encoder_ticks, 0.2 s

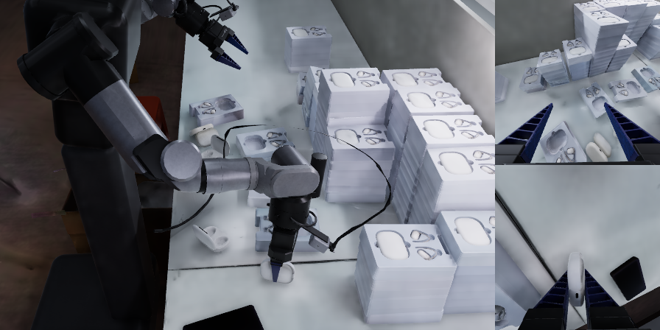R joints -44 -30 23 -56 -30 90 -58, 385 -336 18, -6 -22 -97, -29 -93 22, 24. L joints 24 35 27 -143 56 59 97, 343 312 269, 79 -23 -57, -28 -96 -1, 103. Camera 266 -1056 935, 5 78 -62, 100 -7 0
1552,1712,2307,1408,1712,3069,1393,24,2325,2449,2354,418,2683,2723,3157,103

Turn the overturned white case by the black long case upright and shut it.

1487,1767,2366,1506,1778,3087,1432,0,2325,2449,2354,418,2683,2723,3157,103
